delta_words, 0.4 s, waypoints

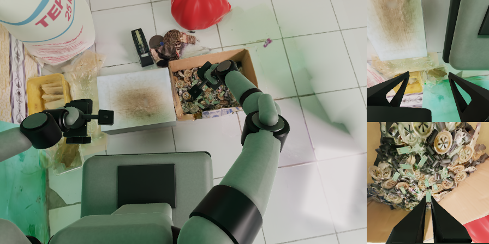R 125 884 343, 3 99 14, -71 -8 70, 10. L -299 720 122, 1 100 -4, 5 -5 -100, 89. Camera 985, 2 98 18, 100 -2 0

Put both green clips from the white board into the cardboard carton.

R left 1 down 47 away 3 tipaway 0 close 3
